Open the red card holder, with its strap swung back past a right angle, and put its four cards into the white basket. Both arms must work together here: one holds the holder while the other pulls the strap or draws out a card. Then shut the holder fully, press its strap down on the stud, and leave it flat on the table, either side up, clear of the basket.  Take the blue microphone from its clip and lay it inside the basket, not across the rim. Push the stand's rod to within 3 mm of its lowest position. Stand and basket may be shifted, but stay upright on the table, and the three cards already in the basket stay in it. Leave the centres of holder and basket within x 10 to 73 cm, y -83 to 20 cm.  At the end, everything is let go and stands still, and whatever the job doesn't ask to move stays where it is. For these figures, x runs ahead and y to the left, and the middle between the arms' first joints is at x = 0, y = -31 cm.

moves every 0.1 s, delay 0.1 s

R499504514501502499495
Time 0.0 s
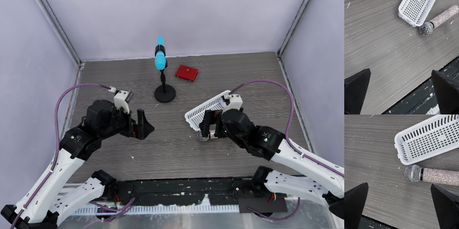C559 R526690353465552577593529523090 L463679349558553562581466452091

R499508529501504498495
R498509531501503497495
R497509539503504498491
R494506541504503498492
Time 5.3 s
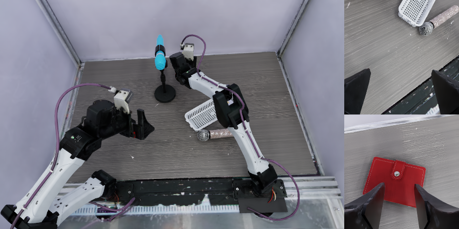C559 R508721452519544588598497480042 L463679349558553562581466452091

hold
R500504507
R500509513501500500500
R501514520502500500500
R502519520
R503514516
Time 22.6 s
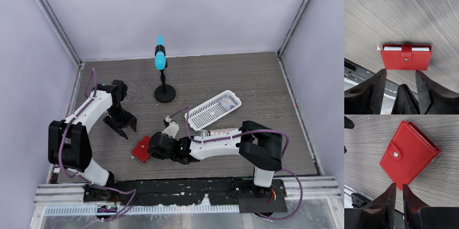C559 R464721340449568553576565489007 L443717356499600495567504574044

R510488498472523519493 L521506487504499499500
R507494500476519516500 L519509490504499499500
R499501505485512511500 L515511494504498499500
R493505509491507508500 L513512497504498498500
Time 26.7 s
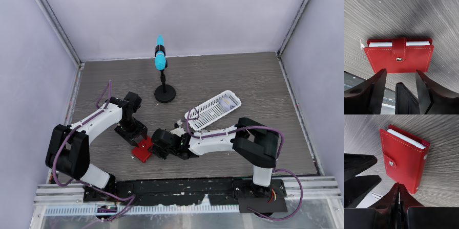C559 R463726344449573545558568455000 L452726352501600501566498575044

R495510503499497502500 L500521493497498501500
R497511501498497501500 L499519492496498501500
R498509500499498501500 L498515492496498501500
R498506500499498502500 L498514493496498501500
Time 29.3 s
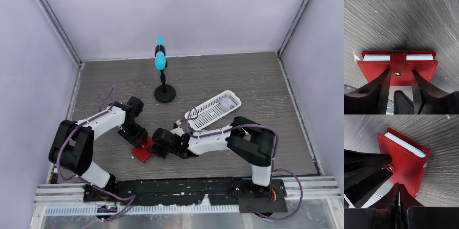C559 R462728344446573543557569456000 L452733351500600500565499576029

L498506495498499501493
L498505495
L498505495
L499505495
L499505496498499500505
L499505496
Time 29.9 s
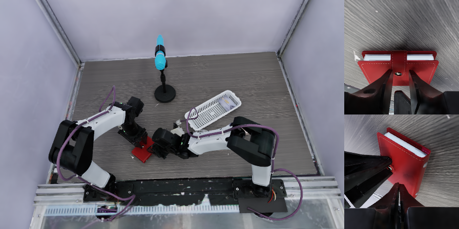C559 R462728344446573543557569456000 L452733351500600500565500576025

L499505496
L499505496
L499505496
L499505496
L499505496
L499505496498499500505
L499505496
L499505496
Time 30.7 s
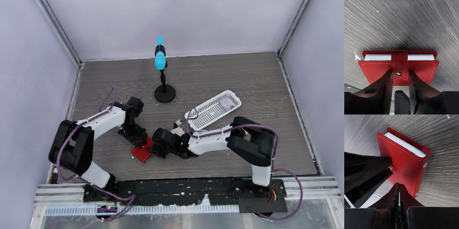C559 R462728344446573543557569456000 L452733351500600500565500576023

L500505496
L501505495
L504505495498500500500
L507504494
L509504493
R501500500 L511504492498501500500
R501501500500501500500 L513503492
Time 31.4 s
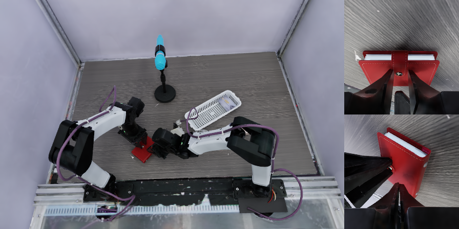C559 R462728344446573543557569456000 L452733351498600501565501576023

R502502500 L514503492498501499500
R502503500 L514503492497501498500
R502503500500502500500 L512504492497501497500
R500504501 L511504492496501496500
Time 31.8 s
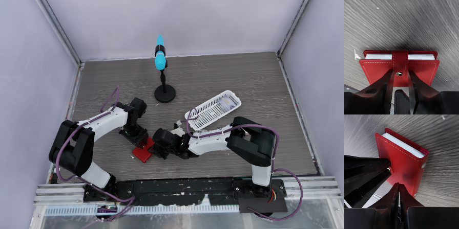C559 R462729344447573543558568455000 L453733350496600502565501576022

R498505501 L511504492496502496500
R497508502 L511504492496502496500
R497510502 L511505493496502496500
R499509501500502500500 L511505492496502496500
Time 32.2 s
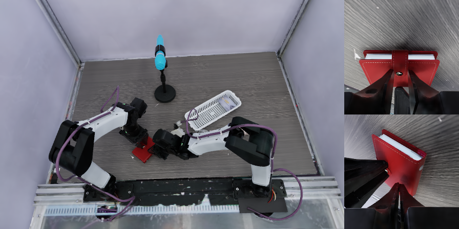C559 R462731344447573543558568455000 L453733350496600502565501576022

R501508501 L511505492496502496500
R507513498499502496500 L511505493496502496500
R513520496498501493500 L511505493496502496500
R513520496498501492500 L511505493496502496500
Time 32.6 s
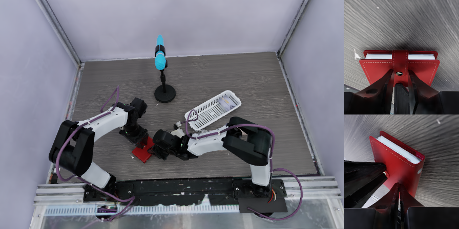C559 R462732344446573543557569455000 L453733350496600502565501576022

R517525494497501490500 L511505493496502496500
R520530493496501488500 L511505493496502496500
R523533492496501486500 L511505493496502496500
R524534492496501486500 L511505493496502496505
R525536491496501485500 L511505493496502496500
R527539490495500484500 L511505493496502496500
R529541489495500483500 L511505493497502496500
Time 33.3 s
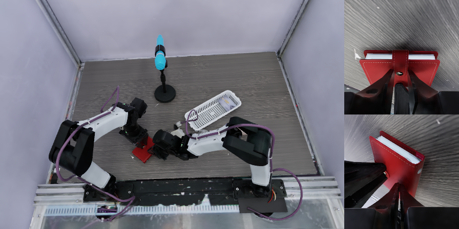C559 R462732344446573543557569455000 L453733350495600502565502576020

R531543489495500482500 L512505493497502496500
R533545488494500481500 L511505493497502496500
R533545488494500481500 L511505493497502496500
R533545488494500481500 L512505493497501496500
R533545488494500481500 L512505493497501496500
R533545488494500481500 L511505493497501496500
R533545488494500481500 L512505493496501495500
R533545488494500481500 L512505493496501495500
R533545488494500481500 L512505493496502495500
R533545488494500481500 L512505493497501495500
R533545488494500481500 L512505493496501495500
R528538490495500484500 L512505493496501495500
R522530492496501487500 L512505493496502495500
R516522494497501490500 L512504493496502495500
R510513496498501494500 L512504493496501495500
R506506498499502497500 L512503494496501495500
R501499500500502500500 L512501495496502495500
R501496500 L513500495496502495500
R501494500 L513499496496501495500
R502493499 L513500496497501495500
R502492499 L513500496497502495500
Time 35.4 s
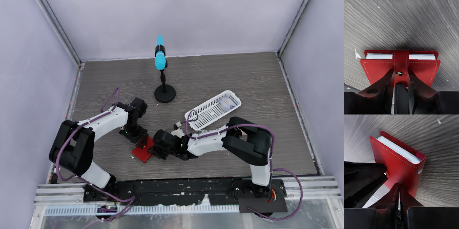C559 R462732344446572543557569455000 L453732350495600502565502576020

R502492500 L513500496497502495500
R502493499 L513500496497501495500
R501495500 L513500496497501495500
R501498500 L513500496497501495500
R501500500 L513500496497501495500
R500502501 L513500496497501495500
R502505500500502498500 L513500496497502495500
R505509499499501497500 L513500496497501495500
R511516497498501493500 L513501496497501495500
R516523494497501490500 L513502496497501495500
R516524494497501490500 L513502496497502495500
R521529493497501488500 L513502496497501495500
R524533491496500486500 L513503496497501495500
R527537490496500484500 L513503496497501495500
R528538490495500483500 L513503496497501495500
R530540489495500482500 L513503496497502495500
R532543488495500481500 L513503496497502495500
R533545488494500480500 L513503496497501495500
R535547487494500479500 L513503496497501495500
R537549486494500478500 L513503496497502495500
R537549486494500479500 L513503496497502495500
R536548487494500479500 L513503496497502495500
R536548487494500479500 L513503496497501495500
R536548486494500479500 L513502496497501495500
R536548487494500479500 L513502496497501495500
R536548487494500479500 L513503496497502495500
R536548486494500479500 L513502496497501495500
R536548486494500479500 L513502496497502495500
R536548487494500479500 L513502496497502495500
R528537489495500483500 L513503496497501495500
R520526492497501488500 L513502496497501495500
R512514496498501493500 L513502496497501495500
R504503498500501498500 L513503496497502495500
R505504498500501497500 L513502496497502495500
R504497498500502498500 L513501496497501495500
R503491499500502499500 L512499496497501495500
R503488498 L512497496497502495500
R503485498 L511495496497502495500
R503486498 L511494496497502495500
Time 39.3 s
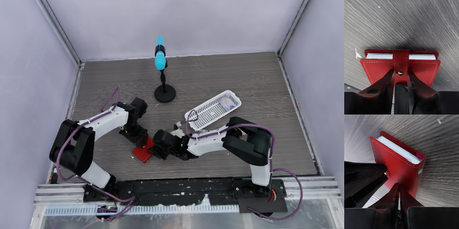C559 R462732344446573543557569455000 L453732350495600501565503576020

R502486499 L511493495497502495500
R500486499 L511493496498501495500
R499486500 L512494497498501495500
R499487500 L511495497498502495500
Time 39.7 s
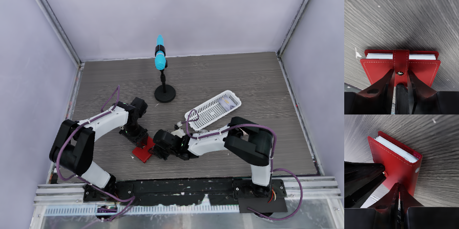C559 R463732344447574543558568454000 L453732350495600501565503576020

R499489500 L511497497498502495500
R497492501 L511499497498502495500
R495496503 L511501497498502495500
R493500504 L511502497498502495500
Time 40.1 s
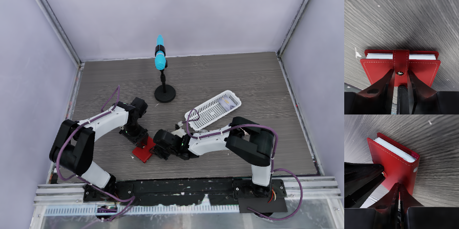C559 R464731344449574543559567454000 L453732350495600501565503576020

R492503504 L510504496498502495500
R493505503 L510504496498502495500
R494508503501500501500 L510504496498502495500
R500516500499500498500 L510503496497502495500
R507522497498499494500 L510503496497502495500
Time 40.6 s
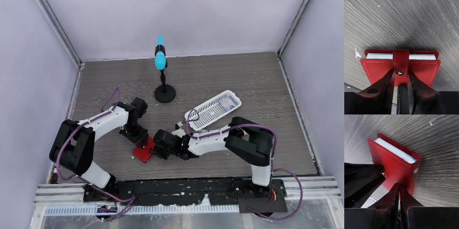C559 R463732344449574544558567454000 L453732350495600501565503576020

R507522496498499494500 L510503496498502495500
R511528494497499491500 L510503496498501495500
R515533492497499489500 L510503496498502495500
R518536491496499488500 L510503496498502495500
R519538491496499487500 L510503496498502495500
R522540491496499486500 L510503496497502495500
R523542490495499485500 L510503496498502495500
R525545490495499484500 L510503496498502495500
R527547489495499483500 L510503496498502495500
R528549488494498482500 L510503496498502495500
R530550488494498481500 L510503496498502495500
R530550488494498481500 L510503496497502495500
R529550487494498481500 L510502496498501495500
R529550487494498482500 L510502496498501495500
R529549487494498482500 L510502496498501495500
R529549487494498482500 L510502496498501495500
R529550487494498481500 L510502496498501495500
R529550487494498481500 L510502496498501495500
R529550487494498482500 L510502496498502495500
R529549487494498482500 L510502496498501495500
R522539490496498486500 L508502496498501495500
R516529492497498490500 L507503497498501495500
R508518495498498495500 L505503498498501495500
R501506498500498500500 L503503499498500495500
R497500499500498501500 L502503499498500495500
R493493501501498502500 L500504500498500496500
R491490501 L500504500498500497500
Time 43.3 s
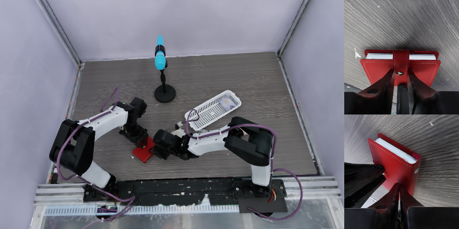C559 R463732344449574544558567454000 L453732350497600500564502577020

R489487502 L501504500499501497500
R488489503 L501504499
R489494503 L501504499
R491499502 L501504499
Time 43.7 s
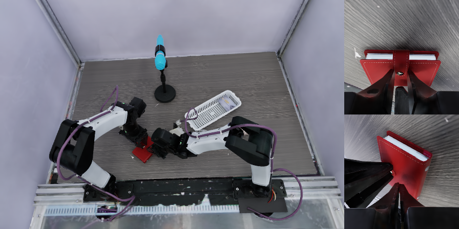C559 R461729345448573544557568455000 L453732350497600500564502577020

R493502502 L501504499
R494505501 L501504500
R496507500 L501504500
R497510500 L501504500
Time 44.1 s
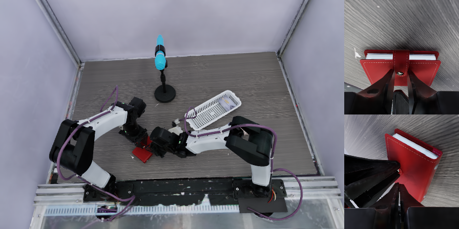C559 R460727346447572544556569455000 L453732350498600500564502577020

R497512500 L501504500
R497515500 L501504500
R497516500 L501504500
R496515500 L501504500
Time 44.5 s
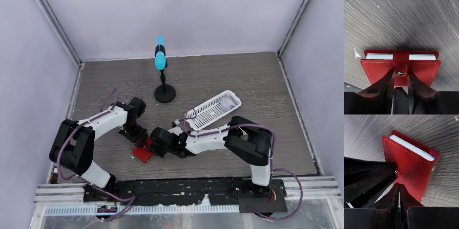C559 R460729346448573544558568455000 L453732350498600500564502577020

R496513501 L501504500
R498514500500499500500 L501504500
R500515499499498499500 L501504500
R507522496498498495500 L501504500
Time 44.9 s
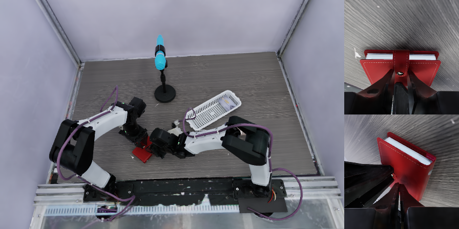C559 R460731346448573544558568455000 L453732350498600500564502577020

R512528494497498492500 L501504500
R513528494497498492500 L501504500
R516532493497498490500 L501504500
R519535492496498489500 L501504500
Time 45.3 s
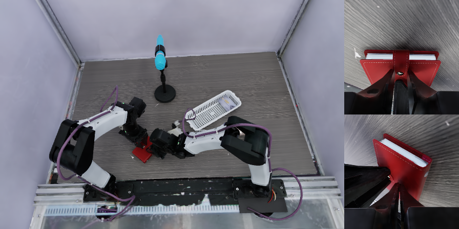C559 R460732346449574543558567454000 L453732350498600500564502577020

R522538491496497488500 L501504500
R523539490496497487500 L501504500
R524542489495497486500 L500504500
R526544489495497485500 L500504500
R528546488495497484500 L501504500
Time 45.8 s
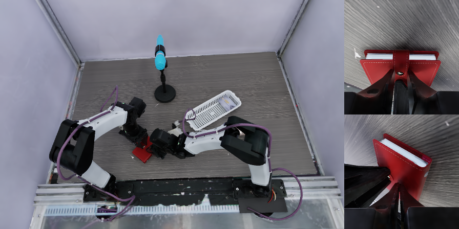C559 R460732346449574544558567454000 L453733350498600500564502577020

R530548487494497483500 L501504500
R532551487494497482500 L501504500
R532551486494497481500 L501504500
R532551486494497481500 L501504500
R532551486494497481500 L501504500
R532551486494497481500 L501504500
R532551486494497481500 L501504500
R532551486494497481500 L501504500
R532551486494497481500 L501504500
R532551486494497481500 L501504500
R532551486494497481500 L501504500
R532551486494497481500 L500502500496500495504
R532551486494497481500 L500500499493500491500
R532551486494497481500 L501499499490501487500
R532551486494497481500 L501497498488501486500
R532551487494497481500 L501495498488502486500
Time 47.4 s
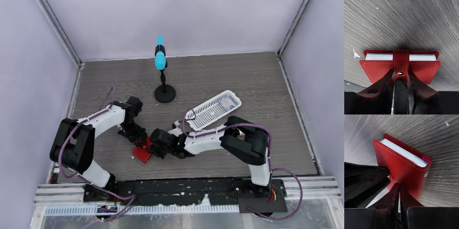C559 R460732346449574544558567454000 L453733350507600493564501577020

R532551486494497481500 L501493499488502486500
R532551486494497481500 L501491500489502486500
R532551486494497481500 L501489501489501487500
R532551487494497481500 L500488501491501488500
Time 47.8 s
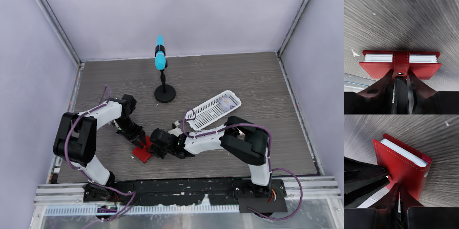C559 R460732346449574544558567454000 L453733350519597482564501577020

R532551486494497481500 L500487502492501489500
R532551486494497481500 L500488501495501491500
R532551486494497481500 L500488501497501494500
R532551486494497481500 L500489501498501496500
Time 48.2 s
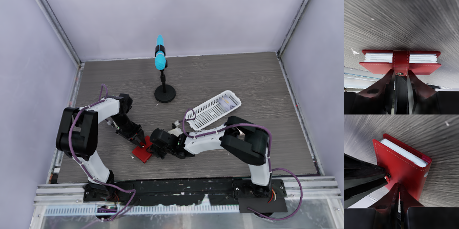C559 R460732346449574544558567454000 L453732350526594477564501577020

R532551486494497481500 L500489501499501497500
R532551486494497481500 L500489501499501497500
R532551486494497481500 L500489501499501497500
R532551486494497481500 L501489501499501497500
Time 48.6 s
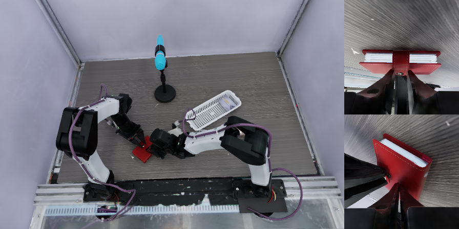C559 R460732346448574544558568454000 L452732350526594476565501576020

R533552486494497481500 L501491501
R533552486494497481500 L502493500
R533553486493497481500 L503496500
R534553486493497480500 L503497500
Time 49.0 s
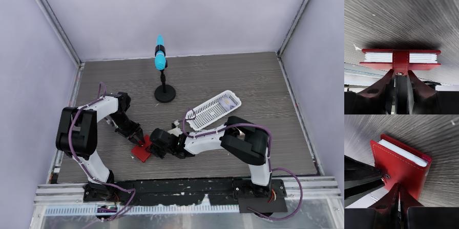C559 R459731346448573544557568455000 L452730351527593475565501576020

R534553486493497480500 L503498500
R534553486493497480500 L503498500
R534553486493497480500 L503498500
R534553486493497480500 L503498500
R534553486493497480500 L503498500
R534553486493497480500 L503498500
R534553486493497480500 L502498500
R534553486493497480500 L500497502499499498500
R534553486493497480500 L498496503499499497500
R534553486493497480500 L496495505498499497500
R534554486493497480500 L494496507498499497500
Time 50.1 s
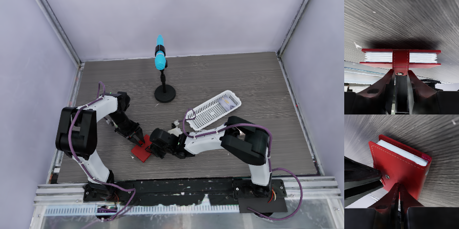C559 R459731346447573544557569455000 L452729351529592474565501576020

R534554486493497480500 L492499509
R535555485493497480500 L490502511
R535556485493497479500 L488504513502500502500
R536556485493497479500 L486506515504500504500
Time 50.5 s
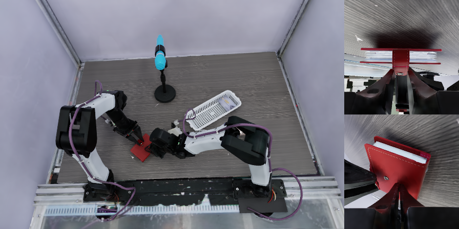C559 R459730346446572544556570455000 L451726351534589471565501576020

R536557485493497479500 L484509517505501506500
R537557484492497478500 L482511518506501507500
R537557484492497478500 L481514519507501508500
R537557484492497478500 L480516520507500509500
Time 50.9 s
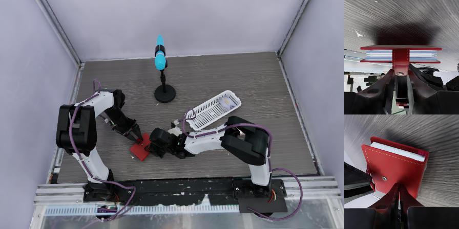C559 R459730346447572545556570455000 L451725352536588470565500576020

R535555485493497479500 L480516519507500509514
R533553485493497481500 L480516519507501510500
R527543488494498485500 L480517518507501510515
R520530490496498489500 L481519511504502510500
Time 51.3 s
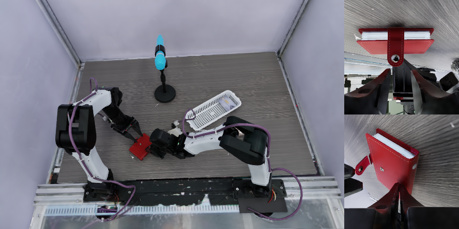C559 R459732346448573544558568455000 L449724356537589474563496578034

R520530491495498489500 L482520506503503510500
R516525492496498491500 L480520507503502511500
R513521493497499493500 L479520508504503512500
R510518494497499495500 L478520509504502513500
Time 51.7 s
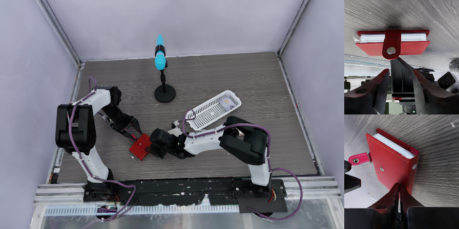C559 R459732346448573544558569455000 L449724357537589475563496578036

R510517494497499495500 L479520509504503513500
R508514495498499496500 L479520508503502513500
R506512496498499497500 L479520508503502512500
R504510496498499498500 L479520507503502512500
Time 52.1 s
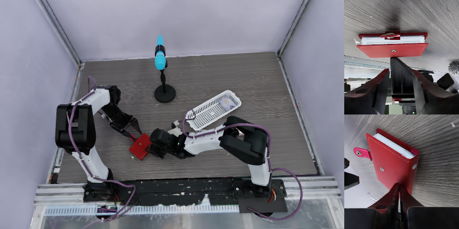C559 R459732346448573544558569455000 L448725358536590476563496578036

R503507497499499499500 L479520507503502512500
R501505498499499500500 L479520507503503513500
R500503498 L480520507503503513500
R500504498 L480520507503503512500
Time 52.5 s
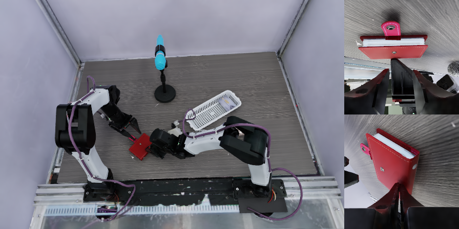C559 R459732346447573544557569455000 L447725358535591477563496578036

R500504498 L481520506503502512500
R500504498 L482520505502502511500
R500504498 L482519505502502511500
R500504498 L482519505502502511500
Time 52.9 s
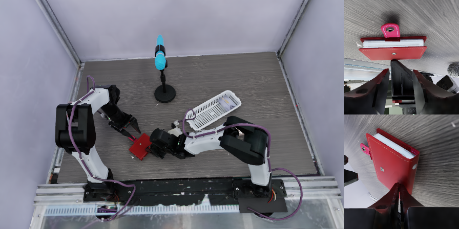C559 R459732346447573544557569455000 L446725359534591477563496577036

R500504498 L483517504502502511500
R500504498 L486514502502502509500
R500504498 L489509499501502507500
R500504498 L492506497500501505500
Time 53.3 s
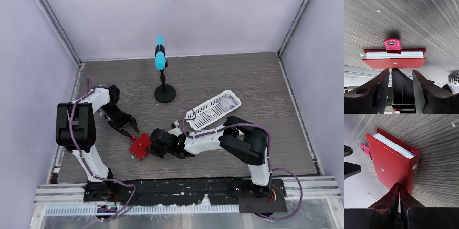C559 R459732346447573544557569455000 L443729361528594480564497576036

R500504498 L495504495498501503500
R500504498 L497503494
R500504498 L499501496
R500504498 L501500496
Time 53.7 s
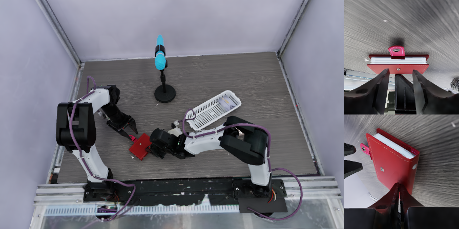C559 R459732346447573544557569455000 L442730360524595479565500576036

R500504498 L501499497
R500504498 L501499498
R500504498 L501499498
R500504498 L501499498
R500504498 L502498498
R500504498 L501499499
R500504498
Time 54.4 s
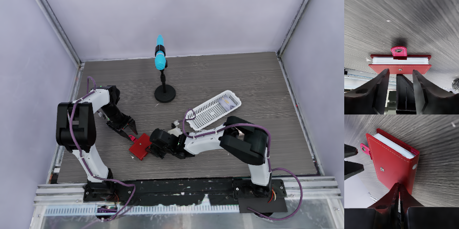C559 R459732346447573544557569455000 L442730360524595478565501576036

R500504498
R500504498
R500504498
R500504498
R500504498
R500504498499499501490 L497503503
R500504498 L492507505501499500500
R500504498 L489511506
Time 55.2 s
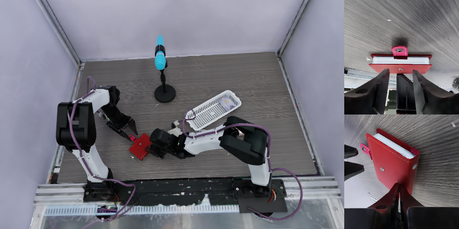C559 R459732346447573544557569455000 L441730360525594477565501576036

R500504498 L489514508
R500504498 L493515507
R500503498 L496515505
R502498498 L498514504
